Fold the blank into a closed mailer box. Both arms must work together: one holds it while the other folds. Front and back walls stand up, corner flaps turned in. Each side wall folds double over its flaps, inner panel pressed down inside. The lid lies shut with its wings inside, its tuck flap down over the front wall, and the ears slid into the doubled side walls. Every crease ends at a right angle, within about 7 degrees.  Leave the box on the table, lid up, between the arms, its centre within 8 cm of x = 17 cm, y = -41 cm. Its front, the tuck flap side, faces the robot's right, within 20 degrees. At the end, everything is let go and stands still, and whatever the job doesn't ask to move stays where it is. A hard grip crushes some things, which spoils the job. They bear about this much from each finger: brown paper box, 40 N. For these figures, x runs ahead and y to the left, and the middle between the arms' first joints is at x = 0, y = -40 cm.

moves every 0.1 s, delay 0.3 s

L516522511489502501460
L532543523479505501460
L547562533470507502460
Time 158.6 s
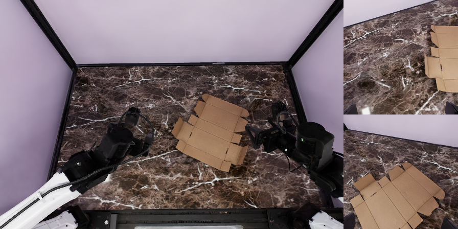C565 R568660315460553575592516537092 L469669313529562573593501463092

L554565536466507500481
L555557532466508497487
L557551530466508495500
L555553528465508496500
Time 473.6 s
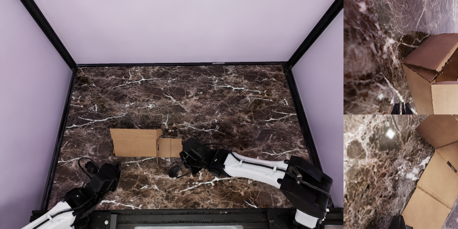C565 R505723300450584524444448565002 L443721294517572567525431568001

R447466526516496517500 L506495505502501496500
R444466526513499519500 L505497503
R441465526512500520500 L504498502
R449465525511501520500 L504498502
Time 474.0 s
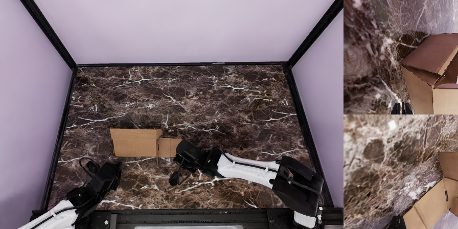C565 R501726300452584525427446541002 L444721296519570569522429566001

R458465523510502519500 L503499501
R465465522509502518500
R466465521509502518500
R466465521509502518500
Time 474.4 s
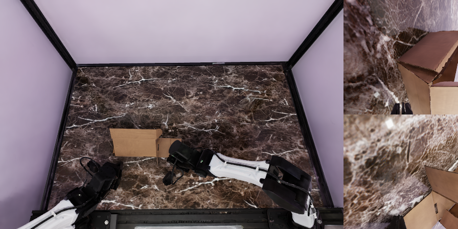C565 R495726301450583526427444538002 L445721296521570569522428566001

R466465522509502518500
R466465521508502518500
R469466519508502518500
R472467517508502517500
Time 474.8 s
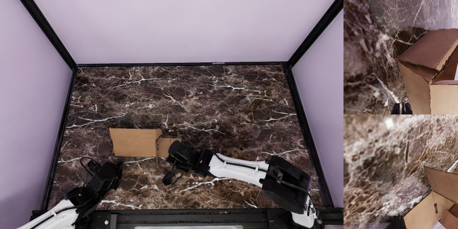C565 R494726302450582527427443538002 L445720296521569569522428566001

R477471514507502515500
R482476512505501512500
R485479510504501510500
R489482508503501508500
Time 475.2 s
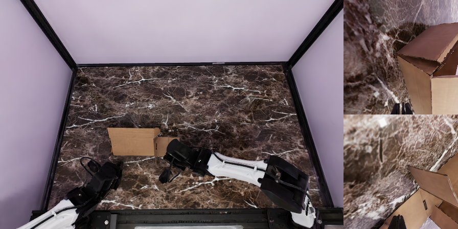C565 R490723304445578530431437536002 L445720296521569569522428566001

R492487505502501506500
R496491503501501504500
R498494501
R500496500
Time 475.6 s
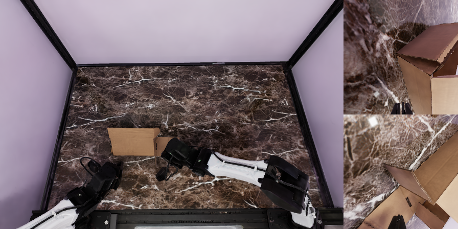C565 R486720306440573532436432535002 L445720296521569569522428566001

R501497500
R502498499
R502498500
R502498499
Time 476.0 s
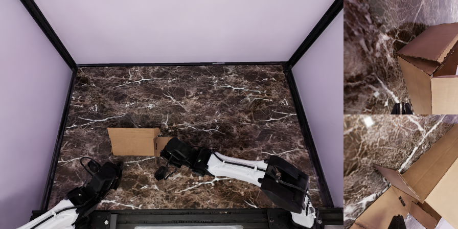C565 R485719306438571533437430535002 L445720296521569569522428566001

R502498499
R501498499
hold
R502502499
R502504499
R502504499
R500509500
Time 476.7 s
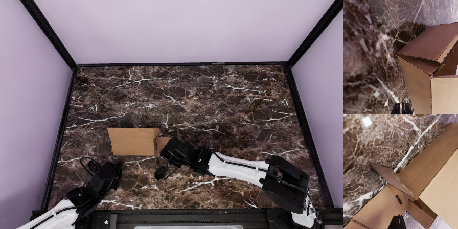C565 R485717306438571533438429534002 L445720296521569569522428566001

R498515502
R496520504 L498501504501500500500
R494525505500499500500 L497503508502500500500
R494528504 L497504511503500499500
R495530504 L499503512505501498500
R496528503 L502502511505502497500
R497526502 L502503509505502496500
R497528501 L502504504504502497500
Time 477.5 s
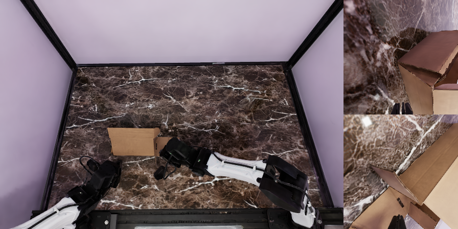C565 R485720307438571534438429534002 L443722299518569570521428566001

R499530500 L502504501503502497500
R500529499 L502502498502503498500
R501527499 L501502497501502498500
R501524499 L500504496
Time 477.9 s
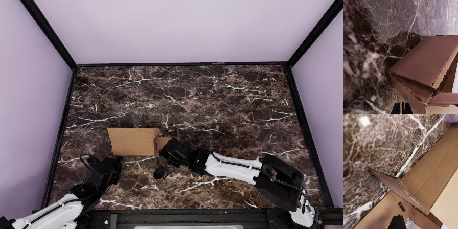C565 R484722308436569534440428534002 L443722302519567572520425563001

R502524499 L499504495
R502524498 L499503496
R502525498 L499502497
R503523498
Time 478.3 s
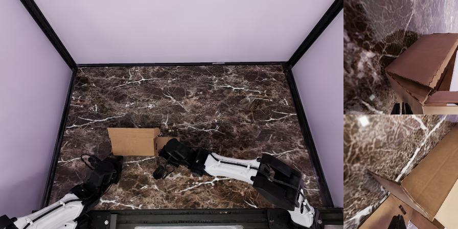C565 R483722308436569535440427533002 L444722302521566573520425562001

R502515498 L501498501
R504511497
R505511496499499497500
R505511496499499497500
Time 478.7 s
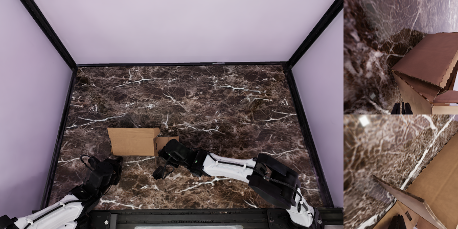C565 R483725308436568535440427533002 L444723301522566572520425563001

R505511496499499497500
R505511496499500497500
R505511496498500497500
R505510496498500497500
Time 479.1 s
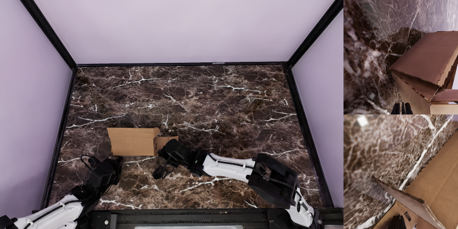C565 R482726308435568535441426533002 L444723301522566572520425562001

R505510496498500496500
R505510496498500496500
R505510497498500496500
R506509497498500497500
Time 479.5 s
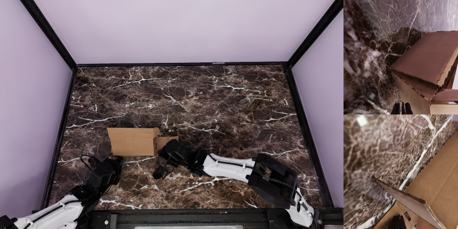C565 R482726309435567535441426532002 L444723301522566572520425562001

R506510497498500496500
R505510497498500496500
R505510497498500496500
R505509497498500496500 L500500502
R505509497498500496500 L500500505
R505509497498501496500 L500500508500501500500
R505509497498501496500 L501500510500503500500
R506509497498503496500 L503498515501506499500
R506509498498504496500 L506494519502509499500
R506508499498506496500 L508492526503512498500
R506509499498508496500 L511490531503514498500
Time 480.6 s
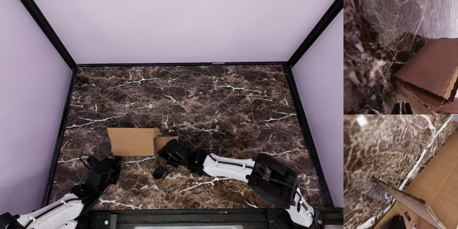C565 R482726309435567535441426532002 L441725302520568571521426564001

R506509498498510496500 L513489536504516497500
R506509498498512496500 L516488539505518497500
R506509497498512496500 L518487540506519497500
R506509497497512496500 L520487540506520497500
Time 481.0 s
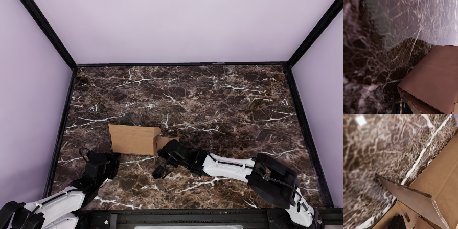C565 R482726309435567537442426534002 L440726308524570567526428565001

R506509497497512496500 L523487539506521497500
R506509497497512496500 L524488537505521496500
R506508497497512496500 L524490533504520497500
R506508496497511496500 L524493528503519497500
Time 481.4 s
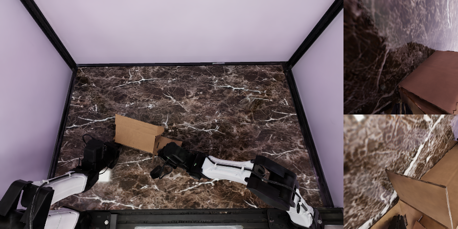C565 R482726309439566543446425539002 L442725319533569564533428561001

R505508496497511496500 L523496523501517497500
R505508496497510496500 L523498520500516497500
R505508496497508496500 L520498514499514498500
R505508496497507496500 L517498510500512498500
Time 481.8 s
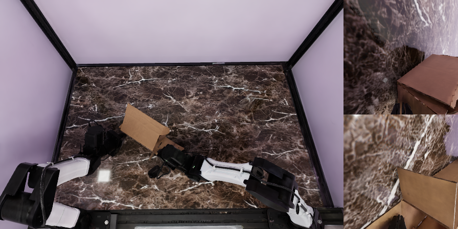C565 R482726309442566548450425543002 L446724329543566561541425552001

R505508496497505496500 L514498504499509498500
R505508496497504496500 L511499501499506497500
R505508495497503496500 L509499500499505497500
R505507495497503496500 L508499500499504497500
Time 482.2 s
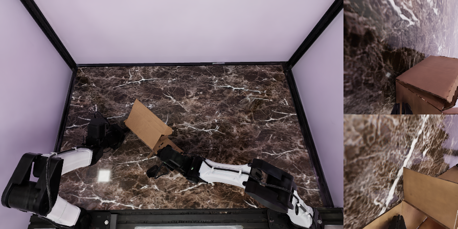C565 R482726309445566551452425545002 L449723333548566557545425548001

R505508495497503496500 L508499500499504497500
R505507495497502496500 L508499501499503498500
R505507495497502496500 L506499501499503498500
R505507495498501496500 L505499501
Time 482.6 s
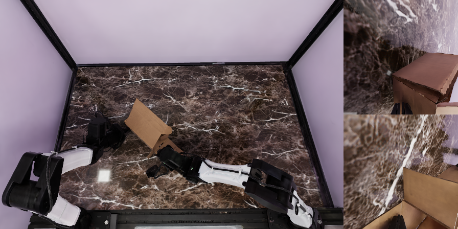C565 R482726309445566551453425546002 L450723333550566556546425548001

R505507496498500496500 L502499500
R505507496498500497500
R504507496498499497500
R504507496499499497500
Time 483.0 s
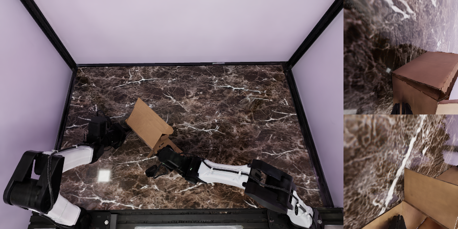C565 R482726309447567552453426548002 L451723334552566554545425547001

R504507496499499497500
R504507496499499497500
R504506496499500497500 L501501502
R504506496499501497500 L503501505500502500500
R504506496499502497500 L507501510500504500500
R504506496499504498500 L511500515500507500500
R503506497498505498500 L517500518501510500500
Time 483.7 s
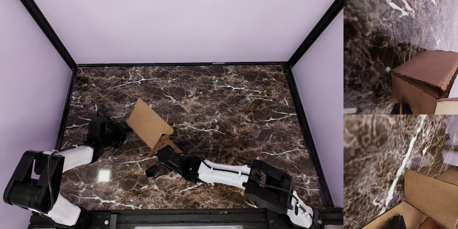C565 R482726309447567552453426548002 L452723334553566554545424547001

R503506497498507498500 L521499520501512500500
R503506498498507498500 L526500519501514500500
R502506498499508499500 L529500516500515501500
R502506499499508499500 L533500512500516500500
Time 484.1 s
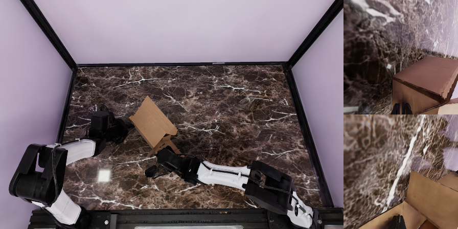C565 R483726309450568554454427551002 L455723340557565550548424544001

R502506499499508499500 L534501509499516500500
R502506500499508499500 L535502507499517500500
R502506500499509500500 L536502505499517500500
R502506501499508500500 L535502502499516500500
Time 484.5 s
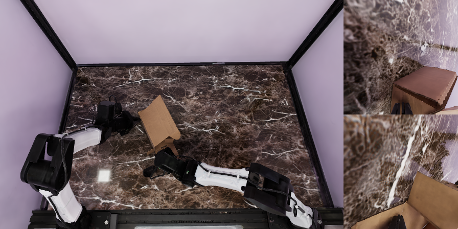C565 R483726308455569557458427554002 L463723347562565543554424536001

R502506501499508500500 L534503499498515500500
R502506501499507500500 L532503496498514500500
R502506502499507500500 L531503495498514500500
R502506502499506500500 L527503493498512500500
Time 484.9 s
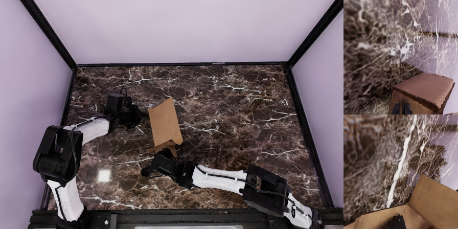C565 R483726307460569561463427557002 L471723351568565535559424528001

R502506502499505500500 L524503492497511499500
R502506502499504500500 L519503490497508499500
R502506502 L515503490497507499500
R502506502 L504500491498505500500
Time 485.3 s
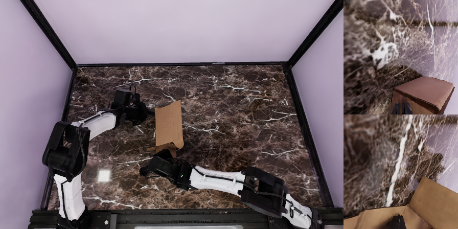C565 R483726307464569563466427560002 L478723353570565528562424522001

R502506502 L494497492498504499500
R502506503 L494498492498504499500
R502506503 L495498494498503499500
R502506503 L497497495
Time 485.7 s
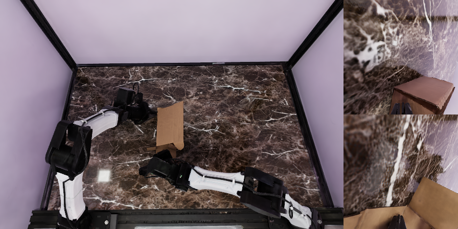C565 R483726307465569564468427560002 L480723352571566525562424520001

R502506503 L499497497
R501506502 L499497498
R501506502 L499496498
R502506503 L499496499
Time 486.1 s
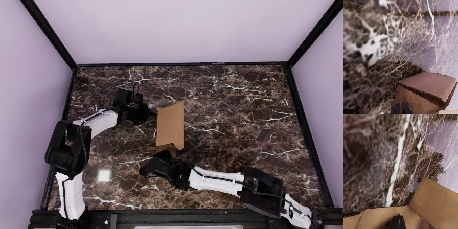C565 R483726307465569564468427560002 L479724350572565522563424519001

R502506503 L499496500
R501506502 L500496501
R502506502 L500496501
R502506503 L500496501
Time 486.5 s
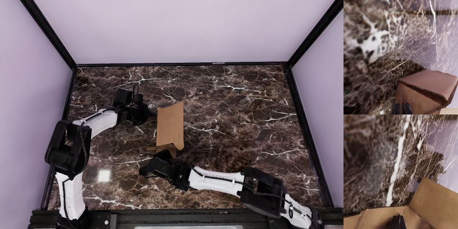C565 R483726307465569564468427560002 L479724350573566521563425520001

R502506503 L501496501
R502506502 L500496501
R502502501 L500496501
R502497500 L501496501
R502493499 L500496501
R502489498 L501496501
R502485496 L500497501
R502481495 L500497501
R505474490 L490489498
R507466484 L480481495
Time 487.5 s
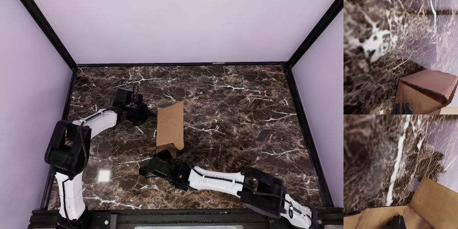C565 R483725307466569564468428561002 L479723350573566521562424520001

R508459480 L471474492
R506452479501499505500 L466474488
R501445482502499509500 L473487478506508501530
R496438485503500512500 L481502469512517502530
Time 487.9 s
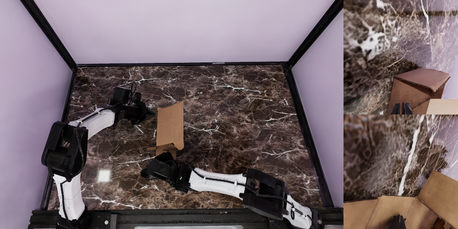C565 R488725303472573562462432563002 L475717351573564524561423518001

R500434490505497520500 L488513463518523502520
R503429494507493527500 L491513464522527502500
R504423498508490534500 L492508467527528501500
R496418502509487539500 L491501472531529499500
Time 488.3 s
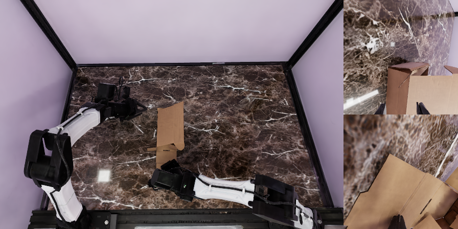C565 R496725293479579558453440565002 L466709348575561525563422503030

R485413506510485544500 L490499473533529499500
R482411508511484545500 L491499473533529499500
R479414519512485545500 L494504470533530499500
R475418529513485544500 L497508466532530499500
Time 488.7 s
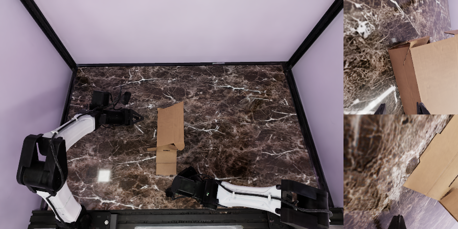C565 R512723286469580552450440562002 L463709339580556521560426468030

R474421537513485544500 L499512462531531499500
R477423539514484543500 L499514460530531499500
R478420538515483543500 L498513460530531498500
R478416537518482543500 L497513459530531498500
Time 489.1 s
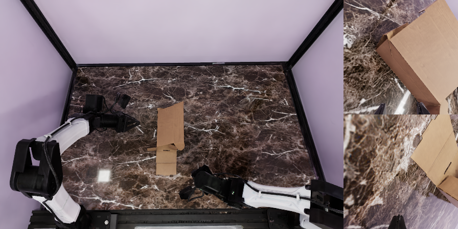C565 R520721288452575546454435560002 L461708333585550517547444432030

R478413538519481543500 L497513457529531498500
R481412538521481543500 L498514456529531498500
R484412538522481542500 L501515457522525498500
R488415536523481540500 L504518459515520498500
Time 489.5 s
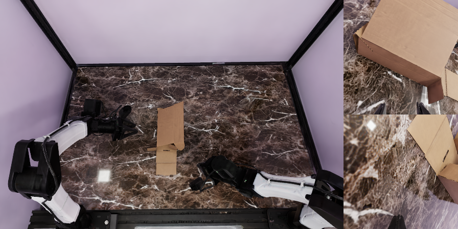C565 R526722295437569537460431560002 L459709326588547508524471407030

R483422540524480538500 L506519460509515498500
R480430544525481536500 L508518463507513498500
R476433548526481534500 L513519470503509498500
R474428553528481535500 L518521477501507497500
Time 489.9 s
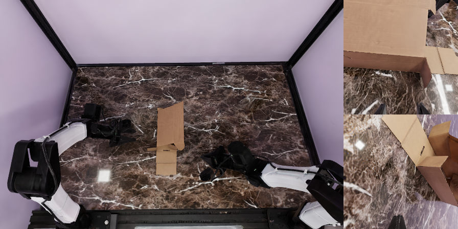C565 R529717303421554529470425559002 L459712319589546501503495400030

R474421556530482535500 L516518483498505497500
R478423556531483534500 L511514488497503498500
R478429541530486528500 L506512489494501498500
R476434528529490523500 L505513487492501498500
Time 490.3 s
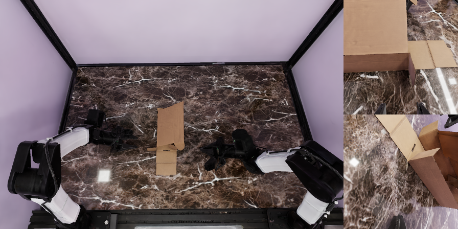C565 R527720314411541518477423559002 L461715314589546498496503400030

R475437518527493519500 L504513485491501499500
R473439516526495517500 L504514484490501499500
R477440517525497516500 L504513485490500499500
R483439518524498516500 L503511489492500499500
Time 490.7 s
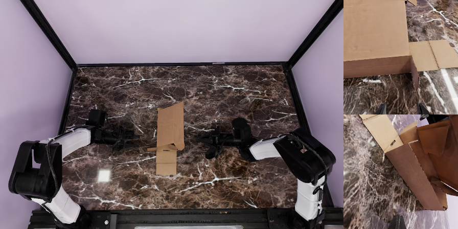C565 R524720321405530513482418554002 L462715315589546499495506400030

R488440519523499515500 L501507494495500499500
R489440520523500515500 L500502499
R489440519523499515500
R490440519523499515500 L500499502
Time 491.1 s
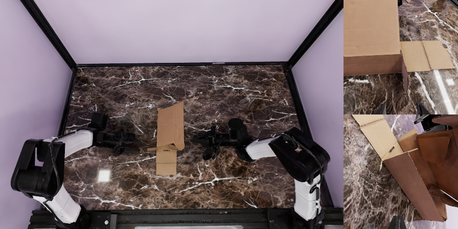C565 R521720321405528511481417553002 L463718311589545494495498400030

R490442518522499515500 L500499502
R493449514520500513500 L499499502
R496456510517500511500 L499499502
R498463508514500509500 L499499502
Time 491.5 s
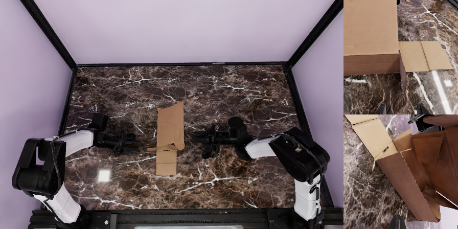C565 R520716323404524512484414548002 L463718311590544494495498400030

R498472506511500507500
R499483504508500505500
R499492502505501503500
R500497502503501502500
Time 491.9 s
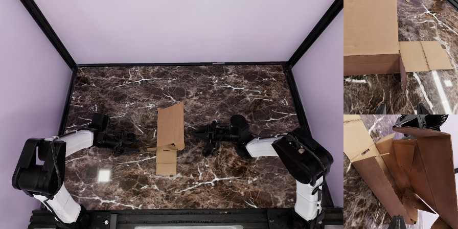C565 R518707324402516513490408539002 L463718311590544494495498400030

L500499502
R501503501 L500499502
R500506500 L500499502
R500507500 L500499502
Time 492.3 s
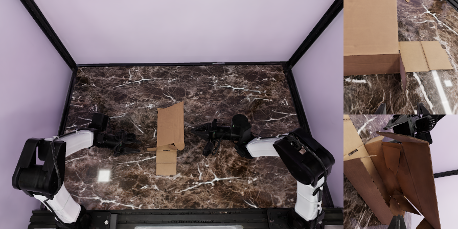C565 R518704325402512513493406533002 L463718311590544494495498400030

R501507500
R501507501
R501507501
R501507500
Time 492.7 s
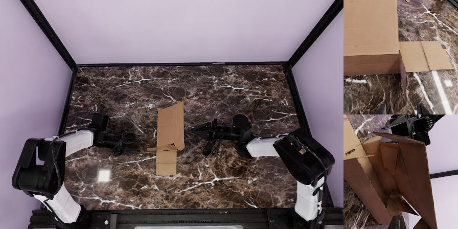C565 R518703325402511513494406533002 L463718311590544494495498400030

R501506500
R501506500 L504501498500495502500
R501506499 L508502496500491503500
R501506499 L511503493500488504500
R501505499 L513502493501486506500
R501504499 L511500502503488505500
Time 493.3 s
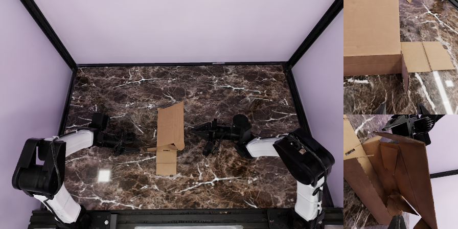C565 R518703325402511514494406533002 L464719311590544496497498400030

R500503499 L507500508503490504500
R500502499 L509501510503493503500
R500502499 L512503507502495503500
L516505503501496503500
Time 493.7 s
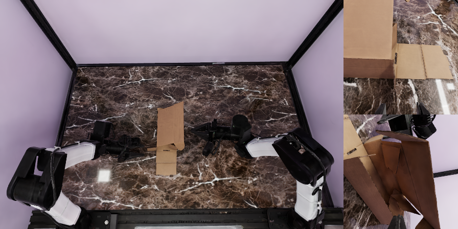C565 R518704325402512514493406534002 L468719308589546503505497400030

L517507502500496503500
L516509502499496503500
L516511502499496503500
L510512502499496503483
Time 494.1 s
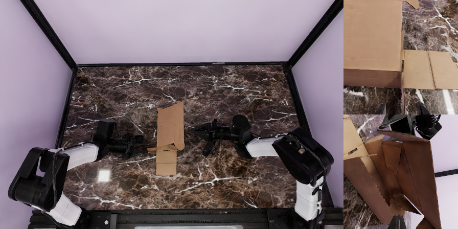C565 R518705325402512514493406534002 L472718310589546505506500400030

L505509502500496503483
L500507503500496503488
L499507502500496503500
L499507501500497503500
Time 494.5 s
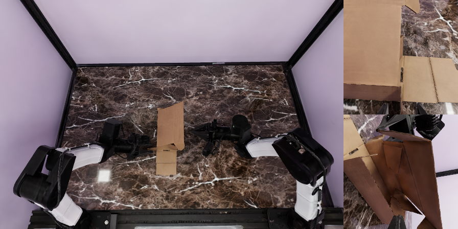C565 R518705325402513514493406535002 L476719310589546505506499400015

L499507501500497503500
L499507500500498503500
L499506498
L500505497499497502500
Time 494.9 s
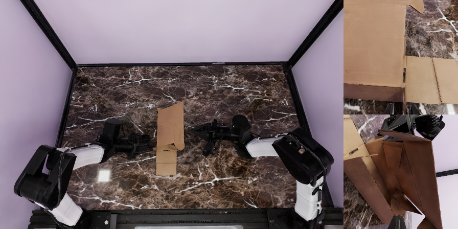C565 R518705325402513514493406535002 L476719311588547507508499400014

L501503498499495501500
L501501498500494500500
L501497502501493500500
L501493505503491499500
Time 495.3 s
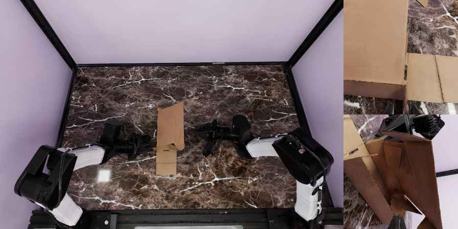C565 R518705325402513514493406535002 L476721310587549508511498401014

L501490506504490499500
L502488506505489499500
L502485508506487498500
L503483510507486498500
